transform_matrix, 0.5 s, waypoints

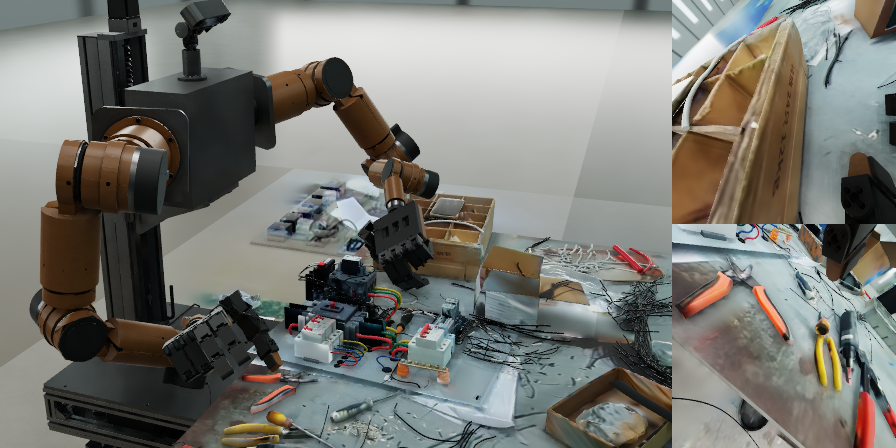R 338 -553 111, 79 -1 -61, 0 100 -2, 150, tips -94 -46 167, -184 -207 115, -160 -231 111, -37 -90 44, -19 -109 35. L 436 124 20, 27 39 -88, 78 -62 -4, 41, tips -94 75 148, -94 113 149, -73 134 149, -37 91 42, -19 109 34. Camera 902 -1674 849, -32 88 -34, 94 35 0
right matrix: -0.612 -0.005 0.791 0.338 -0.020 1.000 -0.009 -0.553 -0.790 -0.021 -0.612 0.111; gripper: 0.150; thumb: -0.094 -0.046 0.167; index: -0.184 -0.207 0.115; middle: -0.160 -0.231 0.111; ring: -0.037 -0.090 0.044; little: -0.019 -0.109 0.035
left matrix: 0.564 0.781 0.267 0.436 0.679 -0.623 0.388 0.124 0.470 -0.038 -0.882 0.020; gripper: 0.041; thumb: -0.094 0.075 0.148; index: -0.094 0.113 0.149; middle: -0.073 0.134 0.149; ring: -0.037 0.091 0.042; little: -0.019 0.109 0.034

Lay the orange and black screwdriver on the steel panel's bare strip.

right middle: -0.160 -0.231 0.112; little: -0.019 -0.109 0.034
left matrix: 0.563 0.782 0.268 0.434 0.680 -0.622 0.388 0.087 0.470 -0.036 -0.882 0.020; gripper: 0.039; middle: -0.073 0.134 0.148; ring: -0.037 0.091 0.043; little: -0.018 0.109 0.035
